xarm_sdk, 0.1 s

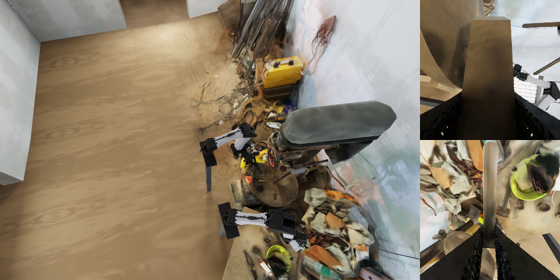R 385 -422 92, 40 -1 -92, -88 -27 -38, 19. L 344 107 79, 34 -93 -16, 5 -15 99, 61. Camera -166 -408 1599, 13 48 -87, 96 -27 0
right.set_servo_cartesian([385.1, -422.3, 91.5, -157.5, -6.6, -75.7])
right.set_gripper_position(173)
left.set_servo_cartesian([343.5, 107.3, 78.5, 99.2, 0.0, 20.0])
left.set_gripper_position(548)

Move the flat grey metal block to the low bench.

right.set_servo_cartesian([390.8, -426.8, 87.0, -156.1, -7.1, -75.9])
right.set_gripper_position(0)
left.set_servo_cartesian([342.1, 107.5, 75.5, 99.6, 0.9, 20.3])
left.set_gripper_position(182)
